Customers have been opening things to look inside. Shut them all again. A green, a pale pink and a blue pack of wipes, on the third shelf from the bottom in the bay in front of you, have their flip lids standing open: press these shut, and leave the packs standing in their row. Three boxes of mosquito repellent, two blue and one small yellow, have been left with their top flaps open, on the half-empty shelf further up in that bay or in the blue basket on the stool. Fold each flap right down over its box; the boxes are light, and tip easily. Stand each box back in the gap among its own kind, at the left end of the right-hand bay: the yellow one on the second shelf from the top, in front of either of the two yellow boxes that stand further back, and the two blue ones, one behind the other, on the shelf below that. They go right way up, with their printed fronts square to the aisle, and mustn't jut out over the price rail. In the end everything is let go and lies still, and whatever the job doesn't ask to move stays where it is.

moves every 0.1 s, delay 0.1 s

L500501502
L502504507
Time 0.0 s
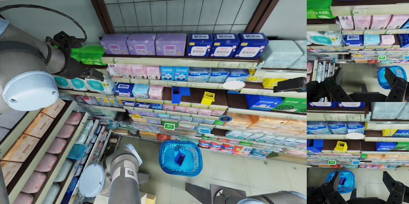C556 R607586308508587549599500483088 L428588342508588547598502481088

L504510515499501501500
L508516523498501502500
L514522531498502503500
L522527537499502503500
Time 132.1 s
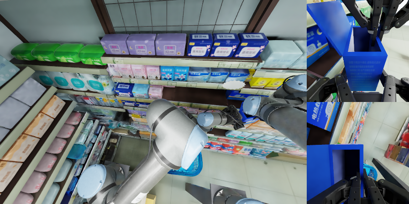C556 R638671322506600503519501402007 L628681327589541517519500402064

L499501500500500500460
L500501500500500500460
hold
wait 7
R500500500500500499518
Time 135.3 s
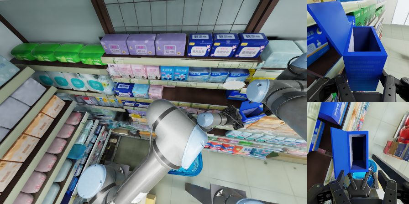C556 R628650326505600501517500401074 L627681327589541517519500402063

R498497511500500500506
R498497511500500500506
R498499514500500500509
R498502511
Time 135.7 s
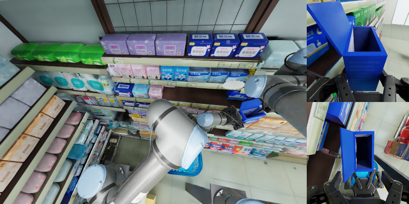C556 R627649331505600501517500401083 L627681327589541517519500402063

R499508506
R499512503
R500516500
R500517500
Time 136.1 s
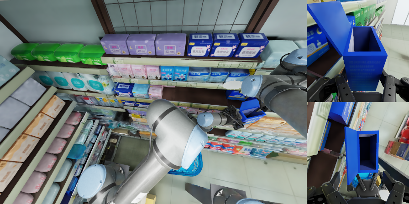C556 R627652333505600501517500401087 L627681327589541517519500402063

R500511500
R500511500
R500512500
R500511499
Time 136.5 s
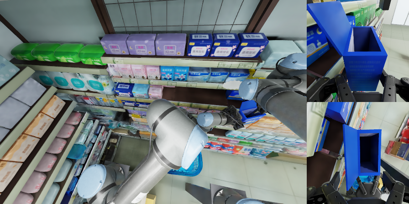C556 R627657333505600501517500401087 L627681327589541517519500402063

R500506497
R501502495
R502494490
R503486486
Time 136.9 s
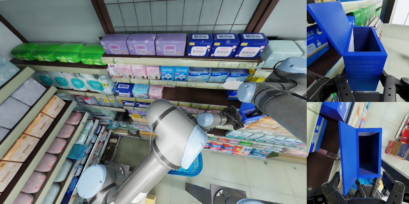C556 R627660332505600500517500401087 L627681327589541517519500402063

R503484484501500500492
R503489485500500500492
R503494490500500500493
R502498491500500500470
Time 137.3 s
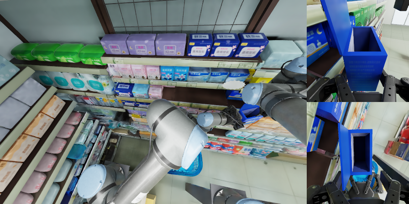C556 R628655327505600501517500401079 L627681327589541517519500402063

R502502491500500500470
R502503490500500500470
R502504492500500500480
R502505494501500500495
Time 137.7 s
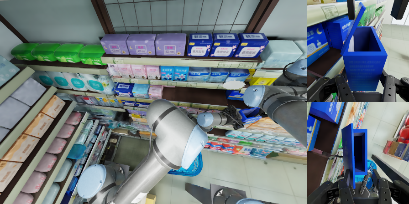C556 R628656324505600500517500401049 L627681327589541517519500402063

R501505495
R501505496
R501503497
R501503498
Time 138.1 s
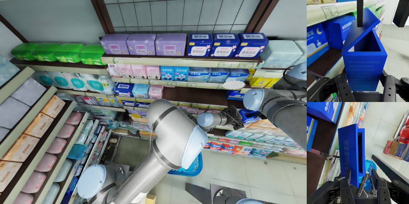C556 R628658322505600501517500401045 L627681327589541517519500402063

R501503498
R500504497
R501504498
R500504498
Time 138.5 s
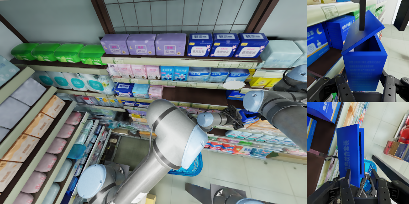C556 R629660321505600501517500401045 L627681327589541517519500402063

R501503499
R500503498
R500503499
R500503499
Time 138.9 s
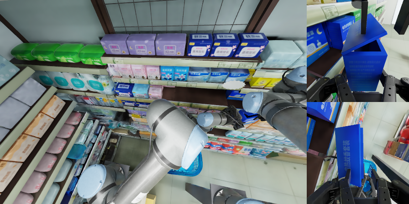C556 R629661321505600501517500401045 L627681327589541517519500402063

R500503500
R500503499
R500503499
R500503499
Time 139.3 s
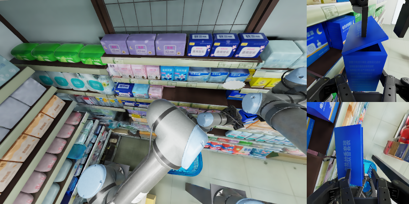C556 R629662321505600501517500401045 L627681327589541517519500402063

R500502500
R500503500
R500503500
R500503499
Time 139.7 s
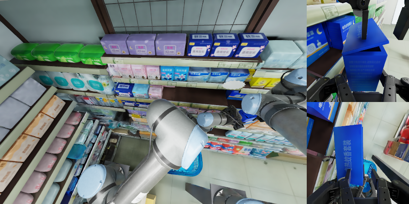C556 R629663321505600501517500401045 L627681327589541517519500402063

hold
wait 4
R501501500
hold
R500502500
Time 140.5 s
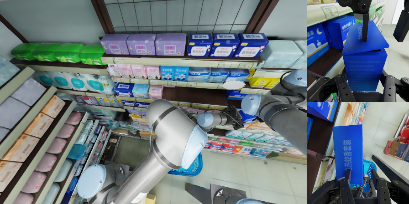C556 R629663320505600501517500401045 L627681327589541517519500402063

R500502500
R500503500
R500503500
R500502500
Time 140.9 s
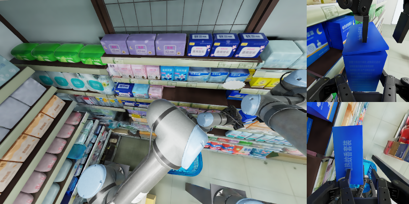C556 R629664320505600501517500401045 L627681327589541517519500402063

R500502500
R500502500
R500503500
R500503500
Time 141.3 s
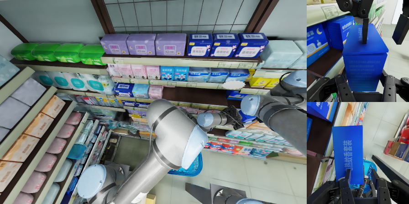C556 R629665320505600501517500401045 L627681327589541517519500402063

R500502500
R500502500
R500502500
R500503500
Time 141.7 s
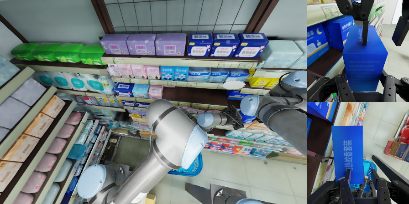C556 R629665320505600501517501401045 L627681327589541517519500402063

R500500500
hold
R500499500
R501498500
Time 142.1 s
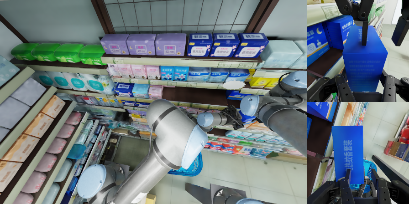C556 R629665321505600501517501401045 L627682327589542517519500402063

R501497500
R501497500
R500497500
R500498500
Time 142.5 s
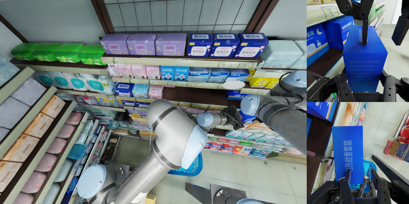C556 R629665320505600501517500401045 L627681327589541517519500402063

hold
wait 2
R502493501502498498500
R503488501504496496500
R505484501505494495500
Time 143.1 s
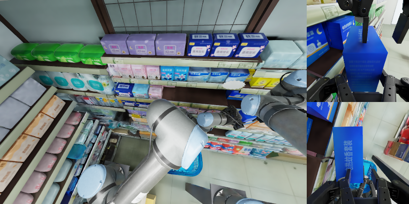C556 R629663321506600502518501402045 L627681327589541517519500402063

R507490501508490492500 L501500506
R509496502510487489500 L502500512500501499490
R506501501508490492500 L501500511
R507501502508491492500 L501504511
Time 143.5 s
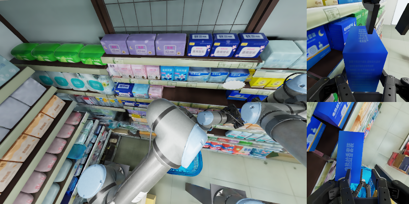C556 R632660321515598514530509405045 L628680329590541517518500402063

R508501502509489491500 L501504511
R507501501507491492500 L501504510
R506500501507490492500 L501504510500500499490
R508500502509489491500 L502504512
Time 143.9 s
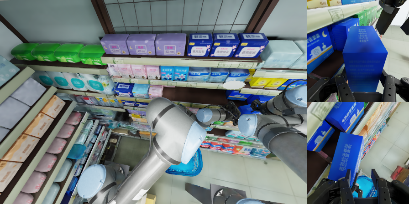C556 R634661322522594525542514410045 L629680333590540516518500402063

R507501501508490492500 L501504511
R507500502508491492500 L501504511500501500490
R507500502508490491500 L501505512
R507501501507491492500 L501504511
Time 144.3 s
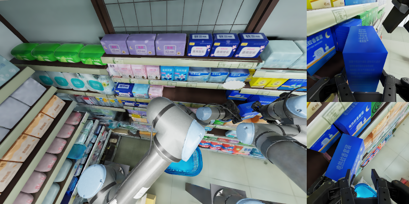C556 R637660322527589537554518418045 L629680337591539516518500402063

R506503501507490492500 L501505510
R507503502509489491500 L502505511
R508506502512485487500 L503505516
R508506504511486488500 L503505516
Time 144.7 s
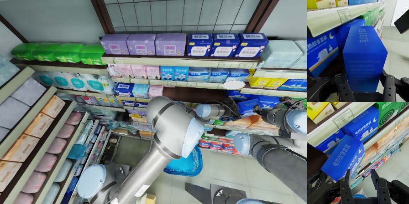C556 R639661323531580551567520429045 L630681341591539516517500401063

R504506502507491492500 L501505511
R504506502506492493500 L501505510
R503507503507492493500 L501505510
R504508503507491493500 L501505510
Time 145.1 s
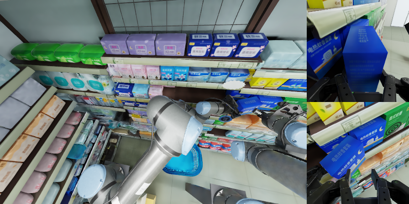C556 R641662324532570563578518440045 L631681345591539516517500401063

R503507503506491493504 L501505509
R504506502506492493500 L500504509
R504508502507491492500 L501504510
R502506501505494495500 L500504507
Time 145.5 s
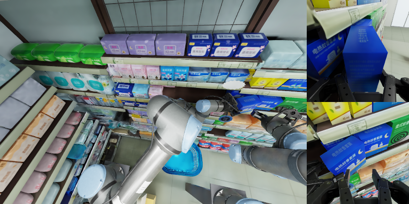C556 R642664326531561573586516451049 L632681349591539516517500401063

R502506501504494495500 L500505505
R502504502504494495500 L500505506
R503506502505493494500 L500505507
R502505503505494495500 L500504507
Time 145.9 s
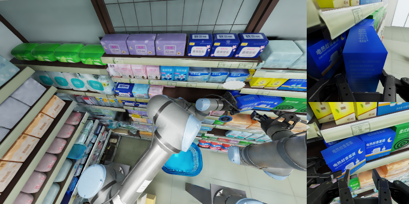C556 R643666326528554579590513459049 L632681351591539516517500401063

R502505502505494495505 L500504505
R502505502504495496505 L500504505
R502504501504495496500 L500505504
R502504501503496496500 L499505504
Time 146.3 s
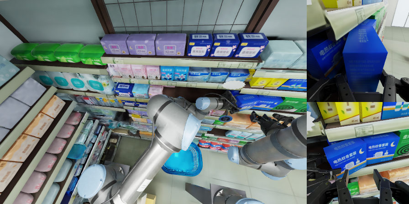C556 R644668327526548584594509466054 L632681353591539516517500401063

R502504501503496496500 L499505504
R502504501503496497500 L499504504
R501503501503497498500 L500504503
R501503501502497498500 L500504502
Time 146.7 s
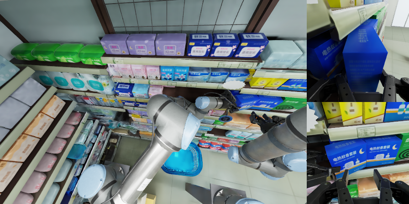C556 R644669327523543587596507471054 L632681355591539516517500401063

R501503501502497497500 L500504501
R502503501502496497500 L499504500
R501503501503497497500 L499504500
R501503501503497498500 L499504500
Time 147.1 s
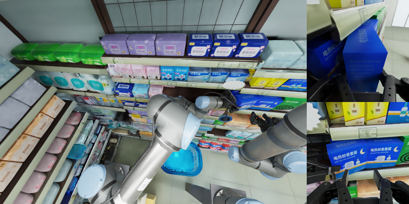C556 R645669328521540589597504475054 L632681355591539516517500401063

R501503501503497497500 L499504500
R502503501502497497500 L499502500
R501503501502497497500
R501503501502497498500
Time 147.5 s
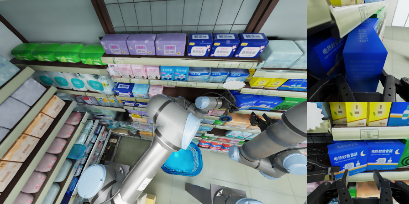C556 R645670328519536591598502479054 L632682355591539516517500401063

R501502500
hold
hold
hold
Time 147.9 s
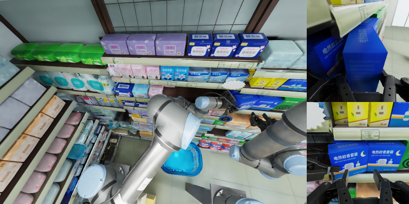C556 R645670328517534592598501481054 L632682355591539516517500401063

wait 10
L501500500501500499517
L501500500501500499517
L500500500501500499517
L500503499499500500513
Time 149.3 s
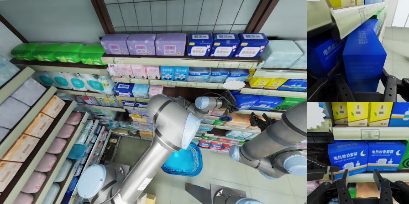C556 R645670328517534592598500481054 L632682355591538516517501401073

L500503499
hold
hold
hold
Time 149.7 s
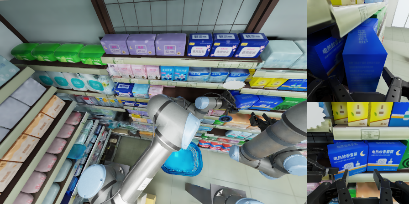C556 R645670328517534592598500481054 L632682355591538516517500401080

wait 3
R498505504 L494497499
R497509508501500500500 L489495498
R497508507 L490495499
R498508507 L491492500
R497509507501500499500 L489492499
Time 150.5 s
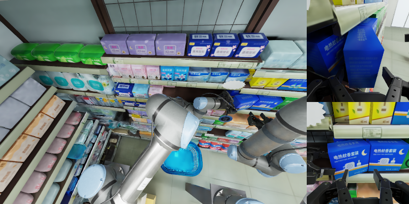C556 R645673330517533593598501481054 L629682354591538516517500401080

R496513510 L485490498
R495513510502500499500 L486490498
R496513510 L488490499
R496513511502500500500 L489491499
